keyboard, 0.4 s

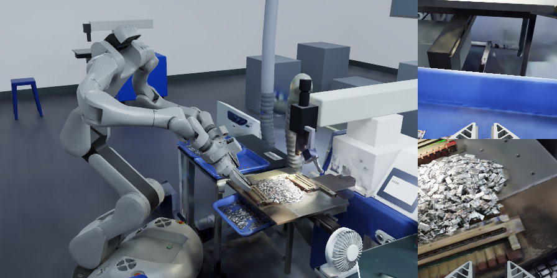R 147 731 1471, 65 75 16, 7 14 -99, 24. L 135 854 1944, 49 50 -72, -83 0 -56, 11. Camera 811, 0 34 94, 100 0 0

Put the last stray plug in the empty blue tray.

L> a7 r44 s31 i1 e10 z15
